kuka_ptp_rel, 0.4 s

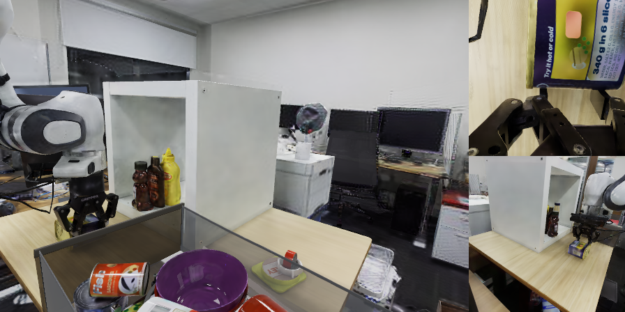R joints -15 7 19 -152 -7 158 100, 418 25 31, -2 -4 -100, 100 0 -2, 50. Camera 140 -591 373, 80 56 -21, 58 -81 5

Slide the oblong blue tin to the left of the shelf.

PTP_REL {A1 5.77, A2 1.54, A3 1.41, A4 1.78, A5 -1.27, A6 -0.24, A7 8.22}
GRIP(50.4)
